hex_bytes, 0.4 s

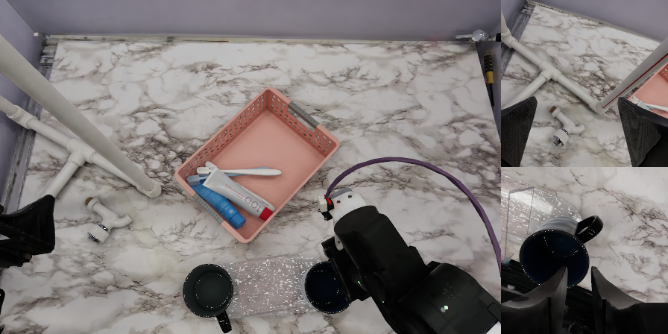R 164 620 41, -18 92 35, 89 0 45, 25. L -333 484 115, -4 20 98, 96 -27 9, 86. Camera 756, 0 94 34, 100 0 0

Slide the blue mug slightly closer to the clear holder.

77683D7F47F780C830B53800800800800800800000
